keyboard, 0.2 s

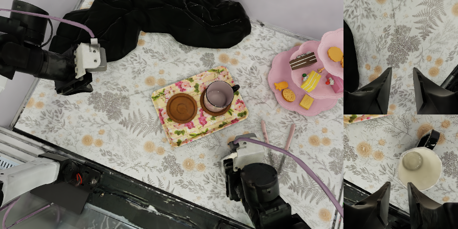R 159 595 -28, -10 83 55, 98 -1 19, 26. L -214 541 200, 56 82 9, 17 -1 -99, 30. Camera 765, 0 98 21, 100 0 0

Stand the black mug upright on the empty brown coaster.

R> a2 f16 w8 z7
